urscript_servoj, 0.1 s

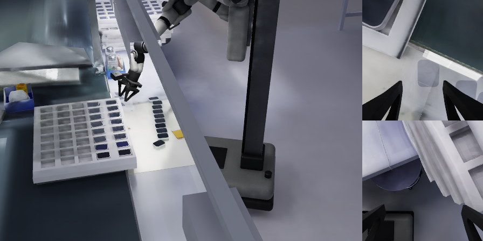R joints 18 29 26 -141 55 89 20, 433 -307 145, 50 -1 -86, 0 -100 2, 89. L joints -47 -30 102 -76 -68 37 -21, 502 417 61, 38 31 -87, 74 -67 9, 48. Torso joints 642. Base. Camera -113 2150 1079, 17 -83 -53, -98 -20 0
servoj([0.3165, 0.5125, 0.4488, -2.4594, 0.9542, 1.5590, 0.3418]) # right
rq_move(3) # right
servoj([-0.8204, -0.5282, 1.7858, -1.3308, -1.1953, 0.6395, -0.3623]) # left
rq_move(120) # left
set_torso([0.642])
set_base([0.000, 0.000, 0.0000])

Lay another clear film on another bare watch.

servoj([-0.8204, -0.5200, 1.7823, -1.3103, -1.1778, 0.6395, -0.3434]) # left
rq_move(115) # left
set_base([0.000, 0.000, -0.0003])
